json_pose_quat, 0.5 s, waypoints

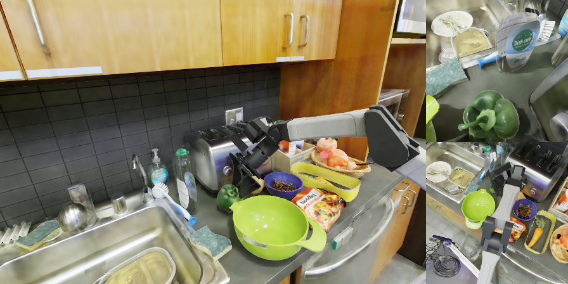R 555 236 73, 28 73 -63, 93 -36 -1, 74. Camera 79 613 469, 80 -49 -34, -54 -84 -7
{"arm": {"position": [0.555, 0.236, 0.073], "rotation": [0.249, -0.746, -0.506, -0.353], "gripper": 0.074}}

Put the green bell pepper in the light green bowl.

{"arm": {"position": [0.555, 0.242, 0.059], "rotation": [0.240, -0.757, -0.500, -0.346]}}
